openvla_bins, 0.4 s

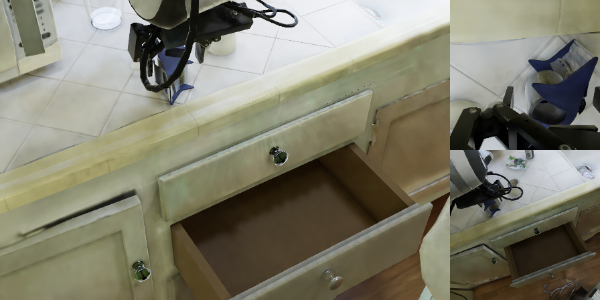R -84 -138 1108, -10 60 80, -90 28 -32, 87. Camera 757, 0 -68 -73

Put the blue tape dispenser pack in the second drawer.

128 128 128 127 128 128 250
